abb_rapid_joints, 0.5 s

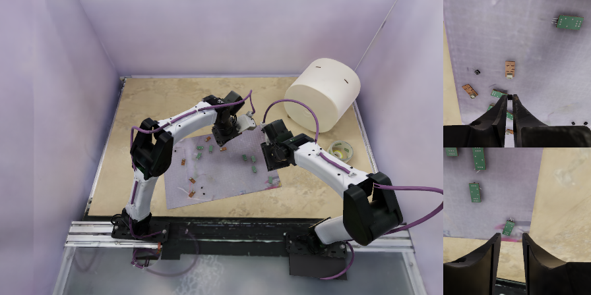R joints 31 84 55 -38 5 11, 257 -155 78, 35 13 -93, 34 -94 0, 25. L joints -38 123 103 -56 4 27, 351 41 65, 12 -19 -97, -91 -42 -3, 5. Camera -139 -23 915, 48 7 -87, 8 -100 -3
T_ROB_R: MoveAbsJ [31.4,84.3,54.9,-38.2,4.6,10.7], vmax, fine, tool0;
T_ROB_R: g_MoveTo 25.4;
T_ROB_L: MoveAbsJ [-37.6,123.0,102.6,-56.4,3.9,26.9], vmax, fine, tool0;
T_ROB_L: g_MoveTo 4.9;

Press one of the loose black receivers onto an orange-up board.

T_ROB_R: MoveAbsJ [29.3,81.2,52.6,-39.0,2.2,8.6], vmax, fine, tool0;
T_ROB_R: g_MoveTo 25.5;
T_ROB_L: MoveAbsJ [-38.3,129.6,109.4,-58.2,4.8,29.7], vmax, fine, tool0;
T_ROB_L: g_MoveTo 2.0;
